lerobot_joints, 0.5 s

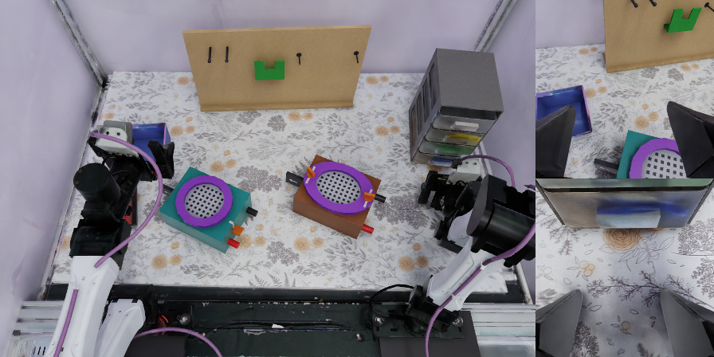R joints -28 103 19 60 -19 -7, 348 -424 21, 92 -10 -39, -12 -99 -3, 74. L joints -1 40 33 3 10 -3, 306 276 285, 98 -17 -5, -17 -98 6, 88. Camera -173 12 972, 50 2 -87, 1 -100 -2
{"right_j1.pos": -27.6, "right_j2.pos": 103.4, "right_j3.pos": 18.6, "right_j4.pos": 59.7, "right_j5.pos": -19.3, "right_j6.pos": -7.4, "right_grip.pos": 84, "left_j1.pos": -0.8, "left_j2.pos": 39.6, "left_j3.pos": 33.3, "left_j4.pos": 3.3, "left_j5.pos": 9.6, "left_j6.pos": -3.2, "left_grip.pos": 100}

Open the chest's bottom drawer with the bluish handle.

{"right_j1.pos": -26.6, "right_j2.pos": 104.4, "right_j3.pos": 21.2, "right_j4.pos": 61.2, "right_j5.pos": -17.4, "right_j6.pos": -6.7, "right_grip.pos": 85, "left_j1.pos": -0.8, "left_j2.pos": 39.6, "left_j3.pos": 33.3, "left_j4.pos": 3.3, "left_j5.pos": 9.6, "left_j6.pos": -3.2, "left_grip.pos": 100}
